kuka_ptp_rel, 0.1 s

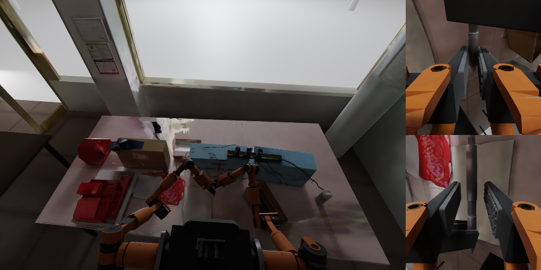R joints 138 -97 -93 -66 33 106 19, 491 -28 201, 1 58 -82, 0 -82 -58, 26. L joints -125 -100 130 -79 -52 95 -49, 445 -20 212, -25 -56 -79, 0 -82 58, 9. Camera -95 13 1419, 66 4 -75, 6 -100 -1

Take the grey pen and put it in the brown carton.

R: PTP_REL {A1 -0.02, A2 0.02, A3 -0.02, A4 0.01, A5 0.01, A6 -0.08, A7 -0.05}
R: GRIP(0.0)
L: PTP_REL {A1 -0.14, A2 -0.21, A3 -0.10, A4 0.20, A5 0.16, A6 0.21, A7 -0.34}
L: GRIP(0.0)
